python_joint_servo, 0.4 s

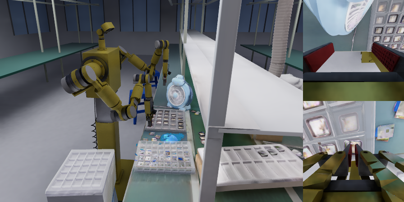R joints -62 113 -164 90 21 -114 -87, 325 -13 34, 4 4 -100, -14 -99 -5, 7. L joints -138 -71 116 -116 -59 143 -57, 406 426 218, -2 0 -100, -1 -100 0, 83. Camera 492 -1495 761, -10 93 -34, 99 11 0
right.servo_j([-1.087, 1.965, -2.868, 1.567, 0.364, -1.989, -1.520])
right.gripper.move(0.007)
left.servo_j([-2.404, -1.247, 2.023, -2.017, -1.029, 2.490, -0.995])
left.gripper.move(0.083)

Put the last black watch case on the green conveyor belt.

right.servo_j([-1.091, 1.963, -2.868, 1.565, 0.362, -1.981, -1.522])
right.gripper.move(0.029)
